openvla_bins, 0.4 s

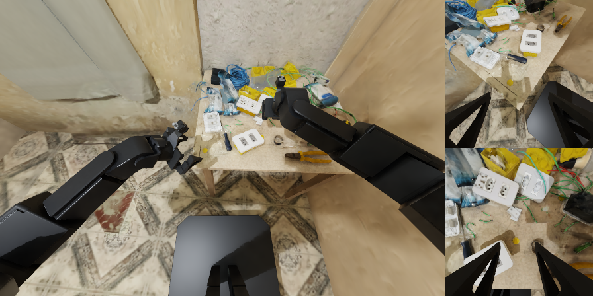R 198 -134 567, 1 4 100, 100 3 -1, 59. L -107 4 487, 59 -4 80, 58 71 -39, 99. Base. Camera 552, 1 -50 -86

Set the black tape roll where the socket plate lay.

142 134 117 138 123 125 150 128 128 128 128 128 128 255 128 128 127
